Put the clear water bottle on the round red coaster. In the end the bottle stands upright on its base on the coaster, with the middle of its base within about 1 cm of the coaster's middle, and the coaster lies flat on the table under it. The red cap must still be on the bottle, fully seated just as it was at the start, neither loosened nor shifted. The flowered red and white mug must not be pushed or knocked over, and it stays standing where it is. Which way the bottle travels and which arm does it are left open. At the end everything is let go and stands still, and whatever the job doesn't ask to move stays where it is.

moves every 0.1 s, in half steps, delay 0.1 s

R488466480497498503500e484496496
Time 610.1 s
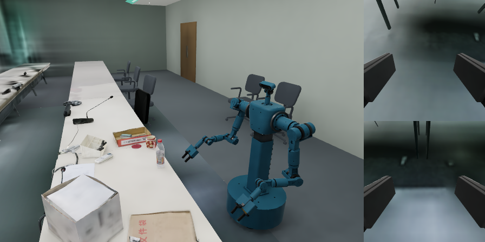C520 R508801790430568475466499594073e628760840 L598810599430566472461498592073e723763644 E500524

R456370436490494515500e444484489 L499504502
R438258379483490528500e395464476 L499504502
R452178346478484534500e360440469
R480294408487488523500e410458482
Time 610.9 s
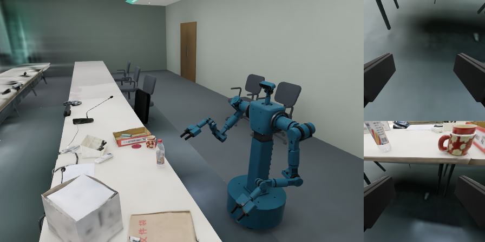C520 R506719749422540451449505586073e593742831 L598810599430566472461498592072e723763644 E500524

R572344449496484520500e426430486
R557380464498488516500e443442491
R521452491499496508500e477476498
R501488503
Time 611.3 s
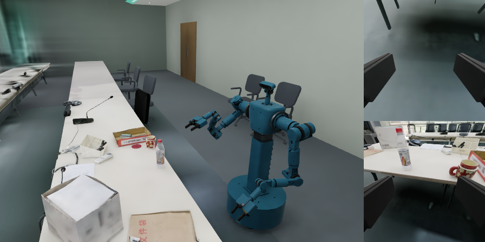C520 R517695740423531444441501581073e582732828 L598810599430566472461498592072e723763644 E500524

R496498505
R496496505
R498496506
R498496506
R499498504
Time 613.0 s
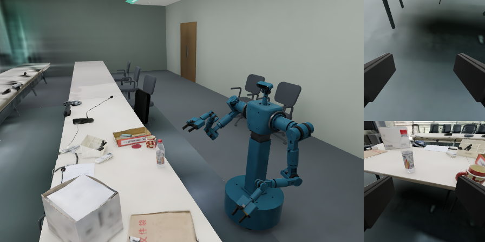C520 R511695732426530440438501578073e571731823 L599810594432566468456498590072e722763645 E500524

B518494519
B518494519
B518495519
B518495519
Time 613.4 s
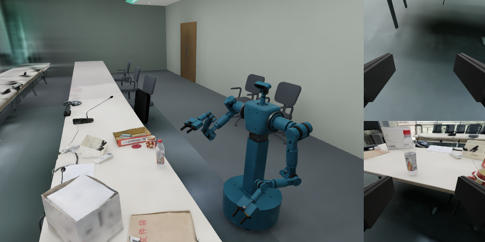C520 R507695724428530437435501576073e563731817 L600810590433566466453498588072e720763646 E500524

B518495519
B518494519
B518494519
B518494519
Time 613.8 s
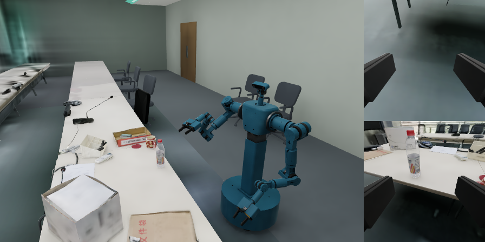C520 R503695718430530435432501574073e556731813 L600810586434566464450498587072e719763646 E500524

B518494518
B518495519
B518495518
B518495519
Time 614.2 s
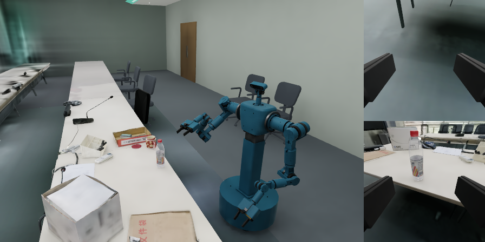C520 R499695710433530433429501571073e548731807 L601810583436566461447498585072e718763647 E500524

B518494519
B518494519
B518494519
B518494519
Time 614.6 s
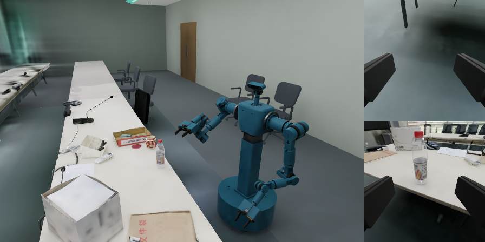C520 R496695703435530430427501568073e542731802 L602810579437566459444498583072e716763647 E500524

B518494519
B518494519
B514496514
B509497509
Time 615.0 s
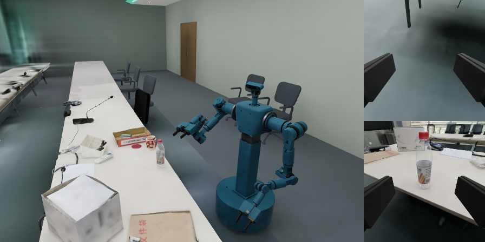C520 R493695697437530428425501566073e536731797 L603810576438566457441498581072e715763648 E500524

hold
hold
hold
hold
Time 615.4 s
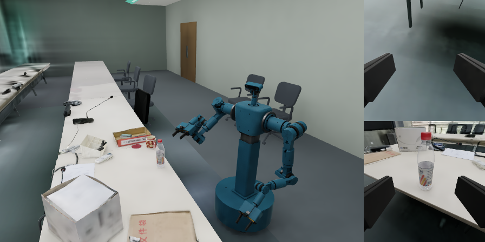C520 R492695695438530428424501565073e534731795 L604810575439566456440498580072e715763648 E500524

hold
R491500489e497494493
R468502458e493484478
R443502428e489472463
R426504414e486462454
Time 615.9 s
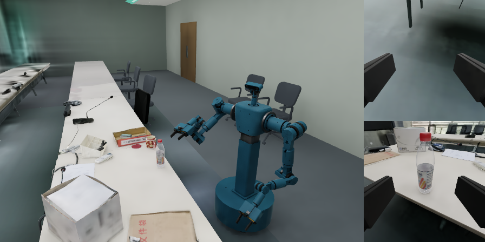C520 R487695689438530428424501565073e533729793 L604810575439566456440498580072e715763648 E500524

R422504416502502501500e486460454
R432504433e490464459
R458502459e494476474
R484500484e497490491
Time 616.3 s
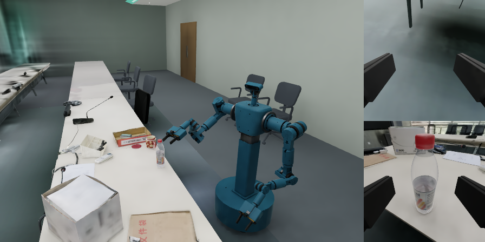C520 R471696673437530428425500566073e530722784 L604810575439566456440498580072e715763648 E500524

R497498498
R500500500
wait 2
R495506494
R489514488
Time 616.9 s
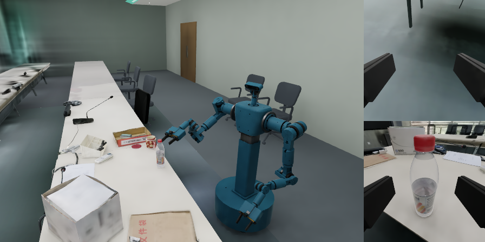C520 R471696672437530428425500566073e530721783 L604810575439566456440498580072e715763648 E500524

R488518486
R488518486
R489518485498502499500e516510484
R489518485e517510483
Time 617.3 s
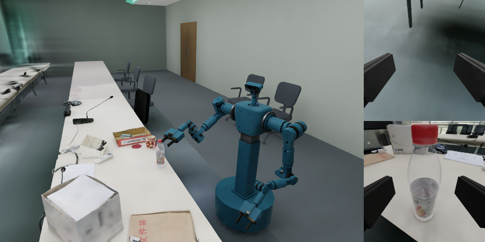C520 R468699669437530428425500566073e531722782 L604810575439566456440498580072e715763648 E500524

R489520485
R488520486
R488520486
R490518486
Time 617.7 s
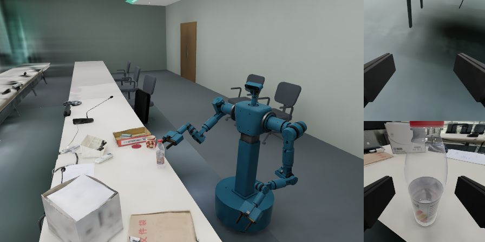C520 R466703666437530428425501566073e533723780 L604810575439566456440498580072e715763648 E500524

R494510491
R493508493
R491512491e511504488
R491512491e512504486
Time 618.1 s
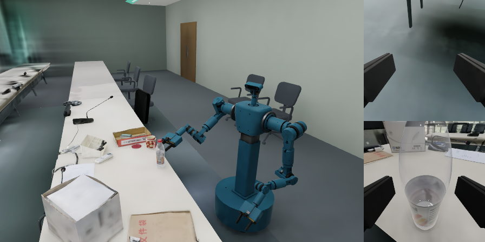C520 R464706664437530428425501566073e534723779 L604810575439566456440498580072e715763648 E500524

R494512491
R494510491
R496510492
R495508494
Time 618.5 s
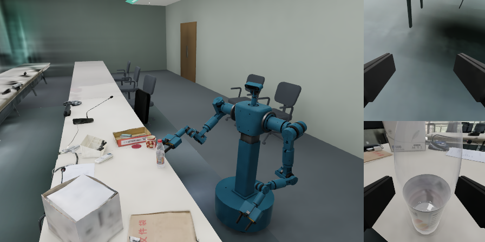C520 R463709662437530428425501566073e535723777 L604810575439566456440498580072e715763648 E500524

R495508494
R496508495
R496506495
R495506497
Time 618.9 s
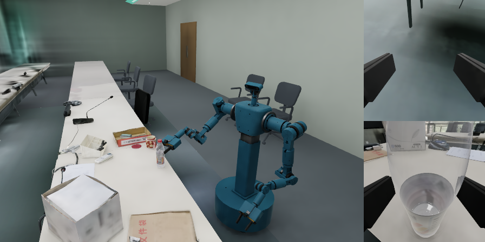C520 R462710661437530428425501566073e536723776 L604810575439566456440498580072e715763648 E500524

R496504495
R498504496
R498504499
R497504498
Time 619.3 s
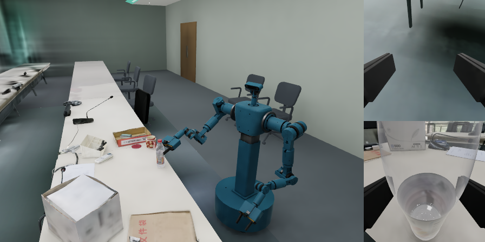C520 R461711660437530428425501566073e536723776 L604810575439566456440498580072e715763648 E500524

R498504496
R498504496
R498502496
R498502499
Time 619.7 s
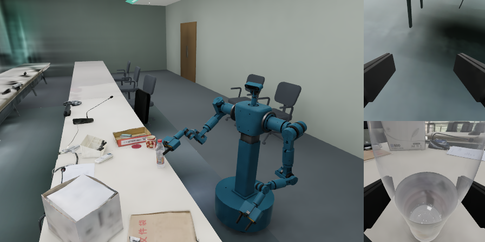C520 R460712660437530429425501566073e536723776 L604810575439566456440498580072e715763648 E500524

R498504499
R497504498
R498504496
R498504496
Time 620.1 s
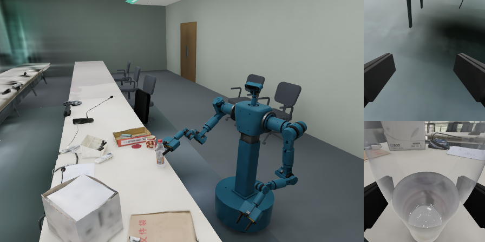C520 R460712659437530429425501566073e536723775 L604810575439566456440498580072e715763648 E500524

R497502498
R498502499
hold
hold
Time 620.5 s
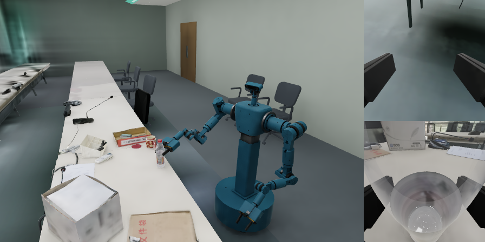C520 R459713659437530429425501566073e536722775 L604810575439566456440498580072e715763648 E500524

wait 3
R499500502
R499500502501500498495
R499500502500500500495
R498500499500500500491
R500502500501500498491
R500500500500500500491
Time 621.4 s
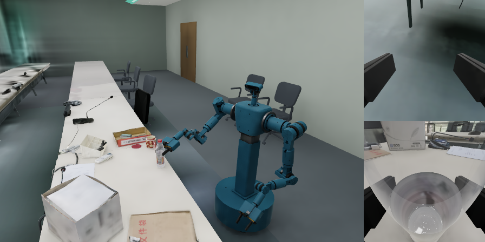C520 R459713659437530429425501566066e536722775 L604810575439566456440498580072e715763648 E500524

R499500502500500500491
R500500500500500500491
R500500500500500500491
R500500500500500500495
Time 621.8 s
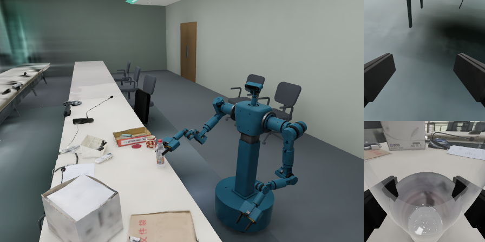C520 R459713659437530429425501567062e536722775 L604810575439566456440498580072e715763648 E500524

R500500500500500500495
R500484500500500500495
R500466500500500500505
R500442500
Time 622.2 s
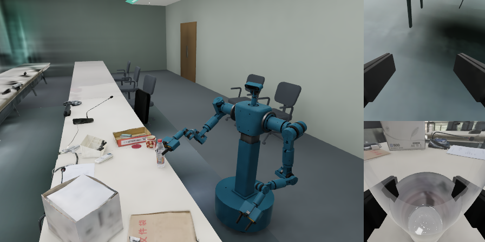C520 R459710659437531429425501567062e535720774 L604810575439566456440498580072e715763648 E500524

R500428500
R500426497
R500432497
R500460500
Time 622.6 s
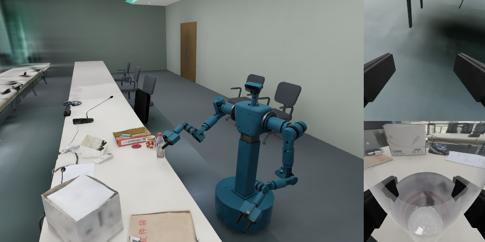C520 R460697658437531429425501566062e532715772 L604810575439566456440498580072e715763648 E500524

R500486500
hold
hold
hold
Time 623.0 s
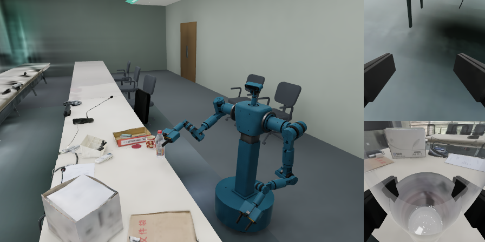C520 R460694658437531429425501566062e530712772 L604810575439566456440498580072e715763648 E500524

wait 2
R451510542500508500500e490506522
R335534656498530499500e469520573
R230558795498554499500e451532629
R322540707501536498500e468520590
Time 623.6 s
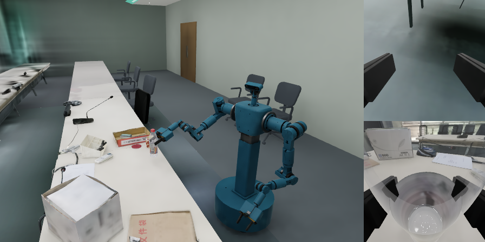C520 R437698679428530438435502576062e527715780 L605810575439566456440498580072e715763648 E500524

R338538743501538498500e472516598
R389520678499528502500e483512571
R385526720502532501500e485510585
R405518704502530501500e488508577
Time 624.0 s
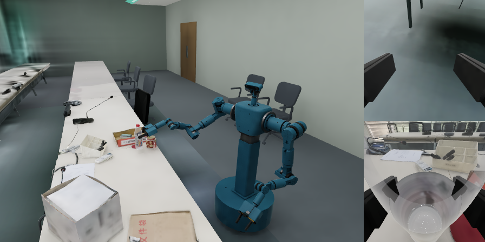C520 R405705726414530458457502590062e521718800 L603809575439566456440498580072e714763648 E500524

R448512620503518500500e493502544
R491502520
hold
hold
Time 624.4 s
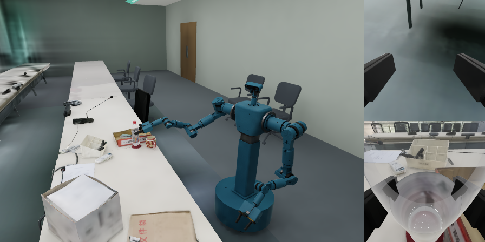C520 R395707748410531469467501594062e520719808 L603809575439566456441498580072e714763648 E500524

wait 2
R502500501
R502502501
R502506501
R502504501
R502506501
R502504501e497498515
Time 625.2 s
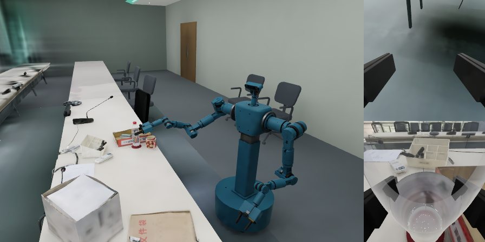C520 R396708747410531468467501594062e520720809 L603809575439566456441498580072e714763648 E500524

R502504501e499498516
R499506504
R502506501
R502504501
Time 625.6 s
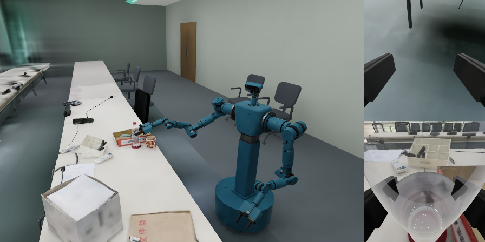C520 R396709746410531468466501594062e520719810 L603809575439566456440498580072e714763648 E500524

R502506501
R500504500
R500504500
R502506501
